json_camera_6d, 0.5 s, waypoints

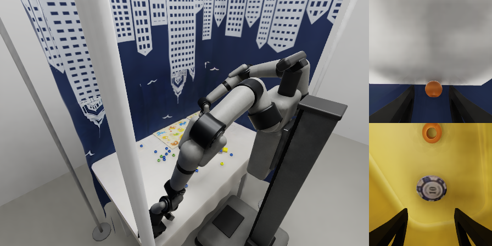R 134 95 1184, 9 86 50, -27 -46 85, 54. L -158 448 695, -43 89 12, 67 41 -62, 40. Camera 772, 0 -84 -55
{"right": {"position": [0.134, 0.095, 1.184], "rotation": [-0.960, 0.208, -0.189, -0.266, -0.460, 0.847], "gripper": 0.054}, "left": {"position": [-0.158, 0.448, 0.695], "rotation": [0.602, 0.184, 0.777, 0.673, 0.407, -0.618], "gripper": 0.040}}

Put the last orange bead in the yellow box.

{"right": {"position": [0.134, 0.094, 1.184], "rotation": [-0.960, 0.207, -0.188, -0.265, -0.458, 0.848], "gripper": 0.055}, "left": {"position": [-0.155, 0.449, 0.694], "rotation": [0.602, 0.182, 0.777, 0.675, 0.404, -0.618], "gripper": 0.007}}
